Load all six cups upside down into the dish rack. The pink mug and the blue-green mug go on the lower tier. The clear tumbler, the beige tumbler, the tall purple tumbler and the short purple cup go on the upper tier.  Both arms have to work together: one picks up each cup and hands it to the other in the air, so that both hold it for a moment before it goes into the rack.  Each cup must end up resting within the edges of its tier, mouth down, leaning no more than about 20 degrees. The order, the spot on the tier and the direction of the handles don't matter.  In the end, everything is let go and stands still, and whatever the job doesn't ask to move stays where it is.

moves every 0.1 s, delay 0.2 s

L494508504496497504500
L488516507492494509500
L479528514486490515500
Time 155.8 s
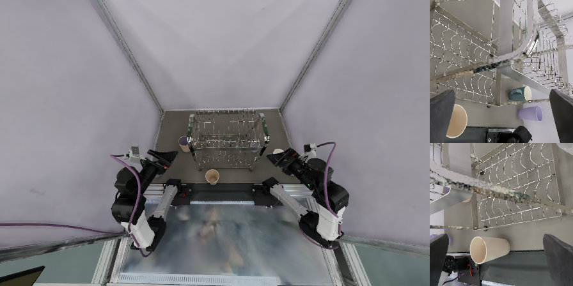C560 R573656314469541586571570492092 L453640311528525593558419504092

L472535521481488520500
L469540530477489523500
L469542535475491525500
L474546543473496524500
L479550549471500522500
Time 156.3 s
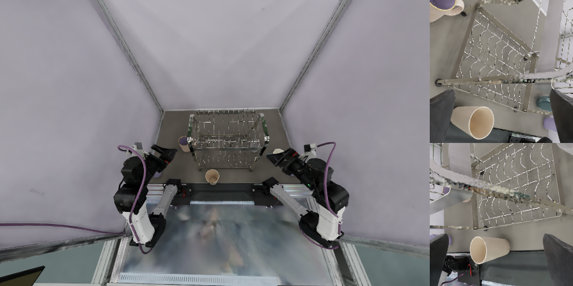C560 R573656314469541586571570492092 L445652320510548587569434529092

L483554555469504519460
L488555558469509516460
L489556559471512514465
L487555560474512512493
L484554558477512511500
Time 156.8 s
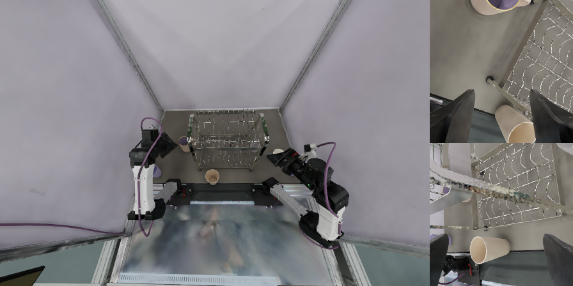C560 R573656314469541586571570492092 L440673341499583556581468549051

L483554556479513510500
L482553552481513508500
L482551550482513507500
L484538543488510506500
L486527536492508505500
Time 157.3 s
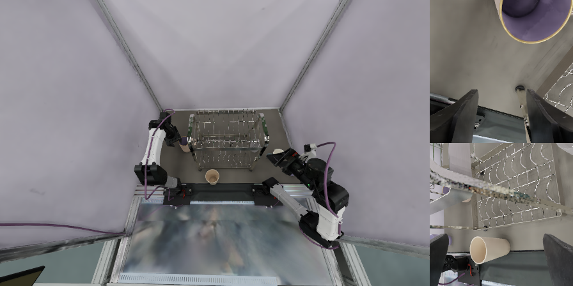C560 R573656314469541586571570492092 L435700361497598520589493545047

L490509521498506504500
L493496513502504503500
L494490506503503502500
L496489504503502502500
L496489504503502502500
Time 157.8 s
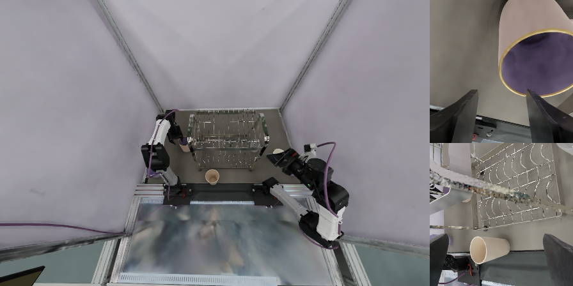C560 R573656314469541586571570492092 L433709368496599511592500540047

L496490503503501502500
L497491502503501501500
L498494500
L499496499
L500496499
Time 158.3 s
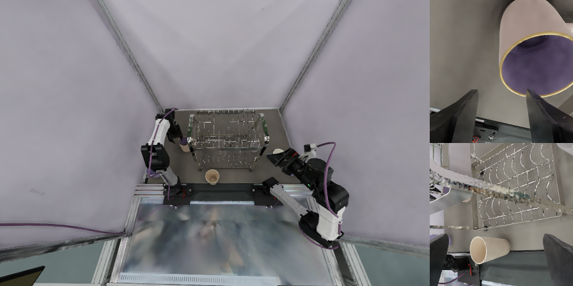C560 R573656314469541586571570492092 L432708370495599513592500539047

L500496499
L500497498
L500497498
L500498498
hold
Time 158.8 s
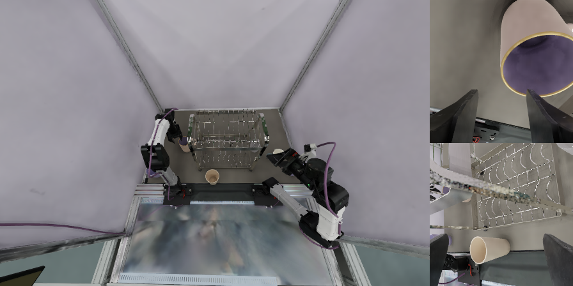C560 R573656314469541586571570492092 L431707370494599514592500539047

hold
L501502499
L501502499
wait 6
L501513502
L501524505501500500500
L501535504
L501542504
L501536504501500500500
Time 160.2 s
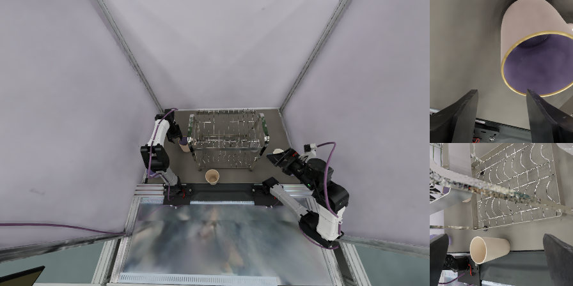C560 R573656314469541586571570492092 L431710369494599513592500539047

L500529505501500501500
L500519506502500501475
L500514505501499501475
L500511504500500500482
L500510503
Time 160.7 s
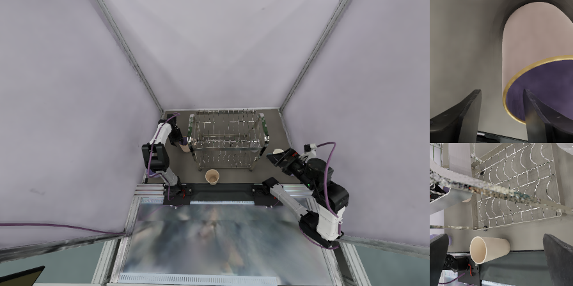C560 R573656314469541586571570492092 L431718369494599513592500539023

L500510502
L500510502
L500510501
L500508499499499500478
L500505499499500500478
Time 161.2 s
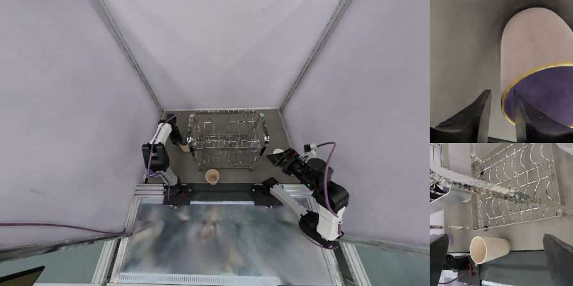C560 R573656314469541586571570492092 L431719370494599514592500539022

L500501500500500500486
hold
hold
hold
R496498500502497501500 L500488497499500500496
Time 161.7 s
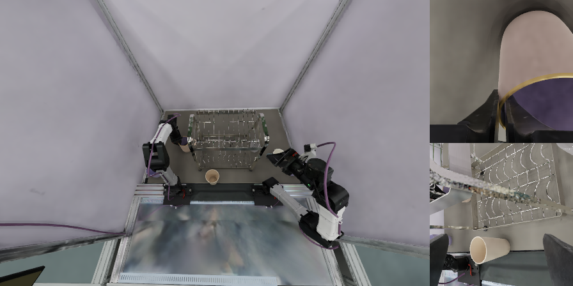C560 R573656314469541586571570492092 L431721370494599514592500539006

R493496499504495501500 L500476494498500501496
R488494498506491502500 L494458497501500502496
R485490498509488503500 L488440502505500503496
R481487497512484504500 L482422514515501506496
R478485496515482504500 L477412520523502508496
R477483495516481505500 L477408521530503511496
R478481494518481505500 L480404521535504512496
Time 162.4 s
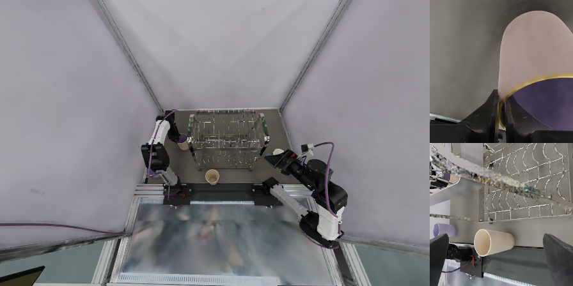C560 R569656313457536583569573504092 L427707372489598518592503539006

R478479492519480505500 L485403521538505513496
R479479491519480505500 L487403524541505513496
R481478490520482506500 L489403527544505514496
R482477489520482506500 L490401528546505514496
R484477488521483507500 L492397526547506515496
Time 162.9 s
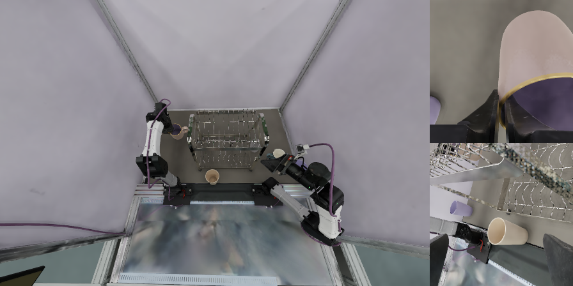C560 R562653310437521575561574530092 L422685377479586547593504536006

R485476487522483507500 L496394523548506515496
R485476488523484507500 L499393518549506516496
R486475488524485507500 L502394513549506516496
R486474489525486507500 L504393507549507516496
R486474489526486507500 L505389502550507516496
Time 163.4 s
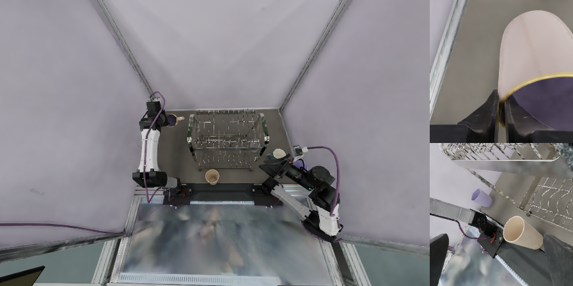C560 R556650306423503564548569554092 L420662381472558577595506530006

R486474490526486508500 L509386495551507515496
R485474491527487508500 L512383488553507515496
R485475492527488508500 L517383479553508515496
R486474493528490509500 L520383472554509515496
R486475493528491509462 L524386463554510515496
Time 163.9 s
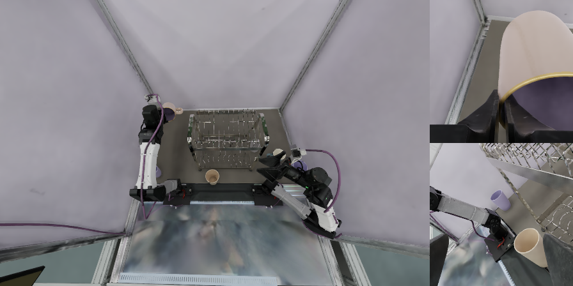C560 R550646304414485549532557575092 L423643380475523594596513523005

R487476492528491509462 L526389457554510515496
R488478492528491509472 L529395449553511515496
R489479491528492510500 L529399444553511514496
R490481491527493510500 L529405438553512514496
R493483493526495510500 L528410433552512513496
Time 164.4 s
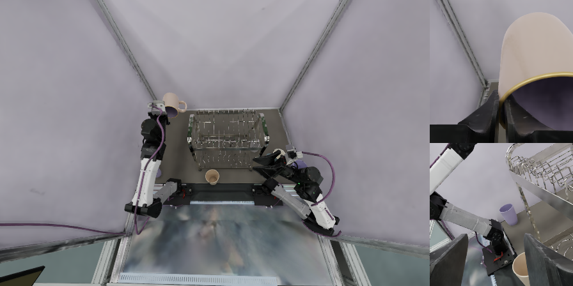C560 R543643303410469532518539590054 L435627371491483598596526513005

R495484493526497511500 L529416428552513513496
R495486491526496510500 L530421424552514512496
R496488490525496510500 L529427421552514511496
R497488490525496510500 L526433419551514511496
R497490489524496510500 L524440417551513510496
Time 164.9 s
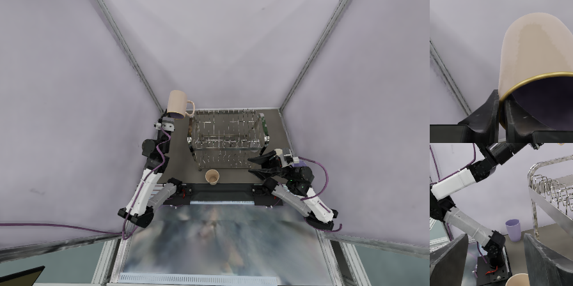C560 R539642301412456516509517598054 L450616357516450585591541506005

R496493490523496509500 L521446416550513509496
R495496490522496508500 L520453414550513508496
R493498492521496507500 L518459414549512507496
R492500493520497507500 L515467414548511506496
R493501493520497507500 L514473414548511505496
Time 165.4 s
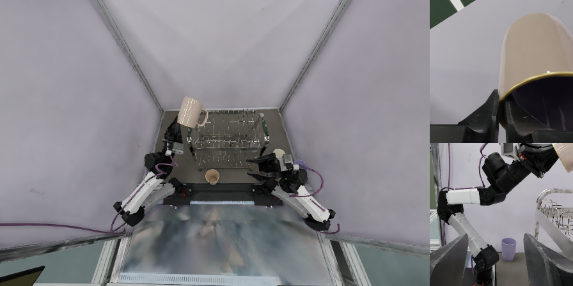C560 R537641298416446499502494600054 L467611340545429554583556505005

R493502493520498508500 L511481415547510504496
R493502493519498508500 L510486417546510503496
R492503492519498508500 L509494419546509502496
R491504492518498508500 L510500422545509501496
R491505493517499509500 L510506424544509499496
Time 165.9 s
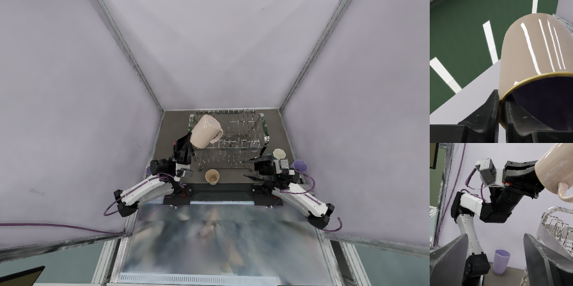C560 R533643296420442483499474597054 L483615317567426511573568512005

R490506493516500509500 L512512427543509499496
R491506494514500508500 L513516432541509498496
R492506495513501507500 L513520437540508497496
R493505497510501506500 L506514447533507494496
R493506498507501504500 L500507456528506492496
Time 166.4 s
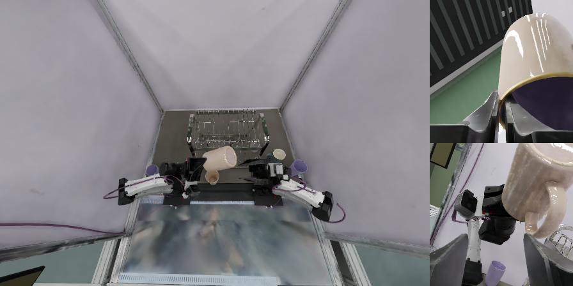C560 R529646293426440470497458591054 L497629295576443470564572527005

R494505500504501502500 L495499471518504492496
R495506502 L495496483512501493496
R497505503 L490488492508499492496
R497505503 L485481494506498489496
R497505503 L480475494506499487496
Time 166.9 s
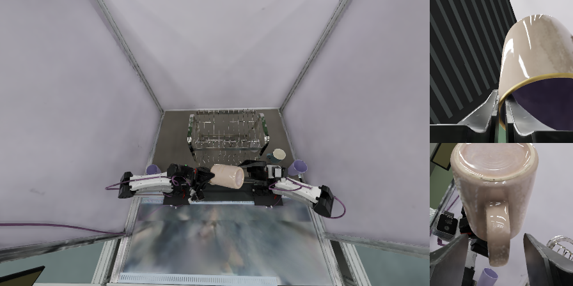C560 R528646292429439466499452588054 L503638286576454454563569535005

R496505503 L479474495505498486496
R496505503 L480474495504499487496
R496504503 L482476496503499488496
R497504504498501498500 L486480497502499490496
R497503503 L491485499501500493496
